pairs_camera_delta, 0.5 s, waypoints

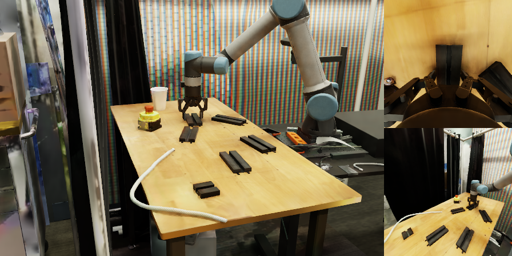R 3 -50 1696, 0 94 33, 98 -6 18, 67. Camera 530, 0 -94 -33

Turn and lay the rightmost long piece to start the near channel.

position x=+12 y=-37 z=-5 rotation rx=+0.0 ry=-3.1 rz=-1.2 grip=+18
